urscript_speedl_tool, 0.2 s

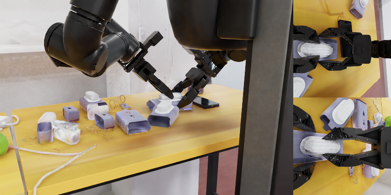R 99 292 1015, -67 71 -23, -32 -1 95, 74. L 83 254 1008, 67 71 22, 31 0 -95, 28. Camera 309, 0 25 97, 100 0 0

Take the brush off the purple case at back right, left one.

speedl(in_tool([0.000, 0.000, 0.000, 0.00, 0.00, 0.00]), a=5) # right
rq_move(78) # right
speedl(in_tool([0.008, 0.001, -0.007, 0.00, 0.00, 0.00]), a=5) # left
rq_move(216) # left
